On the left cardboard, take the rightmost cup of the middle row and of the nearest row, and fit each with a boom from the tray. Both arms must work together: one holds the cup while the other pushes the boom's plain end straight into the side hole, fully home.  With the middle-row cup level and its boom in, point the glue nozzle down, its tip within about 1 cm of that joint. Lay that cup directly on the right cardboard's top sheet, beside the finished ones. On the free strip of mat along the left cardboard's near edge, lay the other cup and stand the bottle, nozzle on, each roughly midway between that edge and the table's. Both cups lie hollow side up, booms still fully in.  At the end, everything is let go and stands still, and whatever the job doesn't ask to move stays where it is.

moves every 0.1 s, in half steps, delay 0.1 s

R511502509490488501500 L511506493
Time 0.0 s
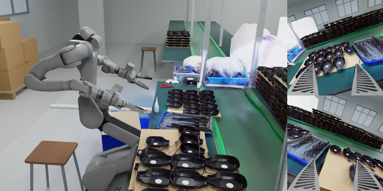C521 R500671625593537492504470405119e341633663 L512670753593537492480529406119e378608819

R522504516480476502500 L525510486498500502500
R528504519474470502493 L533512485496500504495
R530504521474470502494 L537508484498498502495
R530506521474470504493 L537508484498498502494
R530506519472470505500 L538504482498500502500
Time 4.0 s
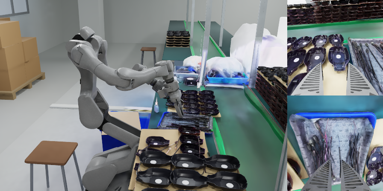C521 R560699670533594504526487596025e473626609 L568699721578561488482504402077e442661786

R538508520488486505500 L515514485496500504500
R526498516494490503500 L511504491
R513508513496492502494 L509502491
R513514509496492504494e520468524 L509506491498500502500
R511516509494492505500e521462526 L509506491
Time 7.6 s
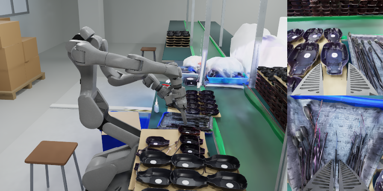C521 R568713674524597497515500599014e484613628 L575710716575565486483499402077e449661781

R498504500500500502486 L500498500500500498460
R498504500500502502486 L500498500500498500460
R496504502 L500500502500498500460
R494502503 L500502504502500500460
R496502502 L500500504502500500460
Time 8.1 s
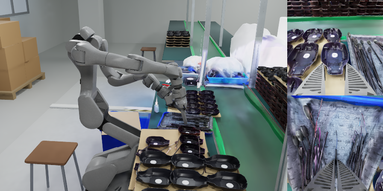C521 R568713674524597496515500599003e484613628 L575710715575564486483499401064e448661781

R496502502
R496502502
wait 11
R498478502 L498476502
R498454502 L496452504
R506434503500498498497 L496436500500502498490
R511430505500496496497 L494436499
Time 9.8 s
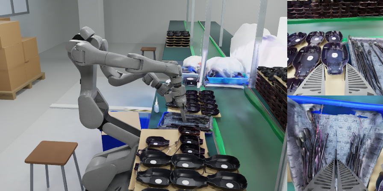C521 R566709675523597496515500599003e485611627 L574704717576564487483501401064e449661781

R516432519501488494497 L494438501500504498490
R523434528501482492497 L494440499
R530436537499478488497e509454505 L490450503502506498490
R532436543499476486497e509454509 L486460503502508496490e500490524
R532434545498474484497 L481476510503510494490e488482547
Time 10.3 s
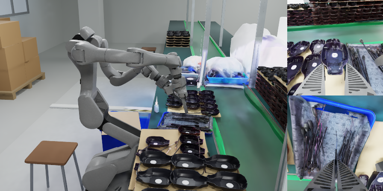C521 R570695680529596499503500600003e486603626 L572690717576563485479502402063e450660780

R530438543499474486497 L478488518505510493490
R528438545499474488497 L471498513506512495490
R530436545501474486497 L469500515504512496490
R531438547501474486497 L471500517503512494490e471462571
R527440548499474486497 L472500519505512493490e473454575
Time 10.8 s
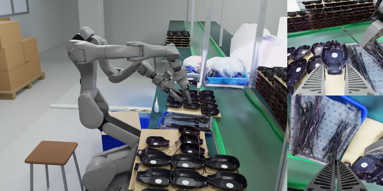C521 R576683690539592506482501598003e488596629 L567687720578560481471508405063e446657791

R523448554499476486497 L469502515505512493490
R518456561499476488497 L469502515505512493490
R511468567499476488497 L472500519507512493490
R509474571499476488497 L469502517507514493490
R505480576501476488497 L473504513507518491490e467440555
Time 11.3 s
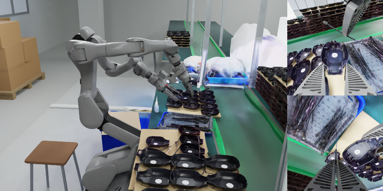C521 R581674703546588513462506592003e488592634 L561686724580555477463515408063e439647805

R507480576501476488497e501506528 L473510511509520491490
R507480576501476488497e501506530 L477512512513524487490
R499490572499478490497 L477514508515526487490
R501490568499478490497 L475518508515526487490
R504490562499480490497 L479518508513524489490
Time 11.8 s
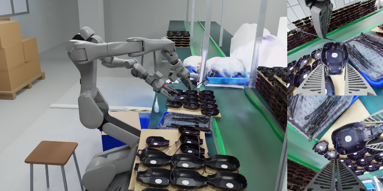C521 R581670721551583524444511582003e488592640 L556686727581549467450528418063e431632818

R506490542499488492497 L482518504507518493490
R503494534499488492497 L486514503508514495490
R505500530499488492497 L488508503507514493490
R502500524499490494497 L490506501506512495490
R497506512500494496497 L490508499502508500490
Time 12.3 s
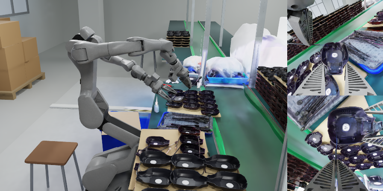C521 R581670733553579531434515573003e488593644 L553688729579545459441540430063e429621822

R494512505500496498497 L494504499e486510499
R498512498500498498497 Le486516497
R502508498500498498497 L496506500500502500490
R502508496 L498502498
R499506494
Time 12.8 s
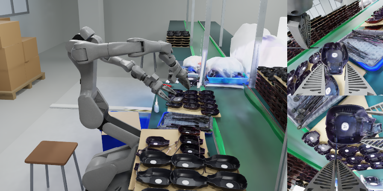C521 R580672734553579533431516571003e488594643 L552689729578545457439542432063e427622822

R499506492
R501506492500500498497
R501506494 Le492512497
R505502493 Le492512497
R508498495 L498504502
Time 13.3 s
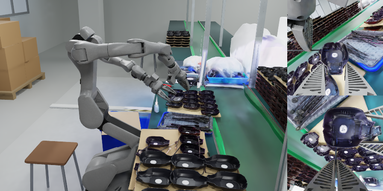C521 R578675734552578534431516570003e488594640 L552689729578545456439541433063e426622822

R508498495 L498502502
R506498497
R506498497
R506498497
hold
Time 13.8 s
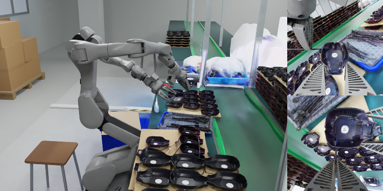C521 R579674733553578533431517570003e488594640 L552689729578545457439542433063e426623822

hold
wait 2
R497498494502500498497
R495498490506500495497
R495502488506500495497
R495504490
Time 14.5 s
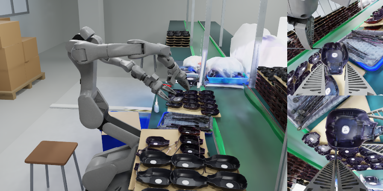C521 R578674732554576535431517571003e488595637 L552689729578545457439542433063e426623822

R495504492
R495504492
R493504493
R493504493
R493504493
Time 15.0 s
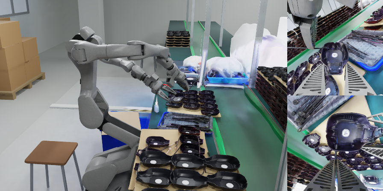C521 R577675731555576535431517571003e488596633 L552689729578545457439542433063e426623822

R493504493
R495504494
R498502498
hold
hold
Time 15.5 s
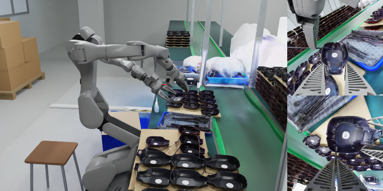C521 R576675730555576535431517571003e488596632 L552689729578545457439542433063e426623822

R496504496
R491506493
R491508489
R489508489
R489510491 L502500504
R491508491 L502500504
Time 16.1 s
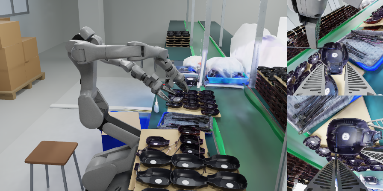C521 R575676728555575535432517571003e488596629 L552689728578545456438541433063e426623822

R491508491
R493506493
R495504494
R498502496
hold
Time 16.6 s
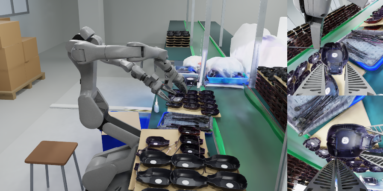C521 R574677727555576535431517571003e487597628 L552689729578545457439542433063e426623822

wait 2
R502500500
R502500504
R502500504500500500515
R500500500500500500515
R500500500500500500512
hold
